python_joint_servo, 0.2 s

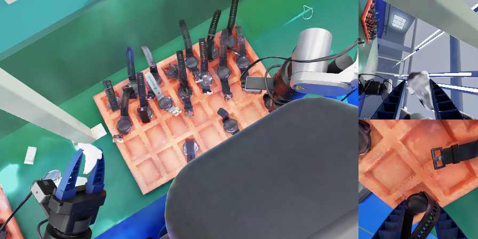R joints -4 -73 33 -122 127 -71 84, 198 -341 39, 0 0 -100, 76 -66 0, 44. L joints 32 26 2 -119 -35 -56 -85, 269 140 320, 62 -72 31, 13 48 87, 44. Camera 129 26 897, 19 -12 -97, -52 -86 0
right.servo_j([-0.068, -1.277, 0.572, -2.130, 2.221, -1.238, 1.474])
right.gripper.move(0.044)
left.servo_j([0.554, 0.449, 0.032, -2.082, -0.607, -0.985, -1.485])
left.gripper.move(0.044)

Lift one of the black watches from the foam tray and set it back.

right.servo_j([-0.069, -1.265, 0.580, -2.116, 2.232, -1.233, 1.469])
right.gripper.move(0.000)
left.gripper.move(0.000)
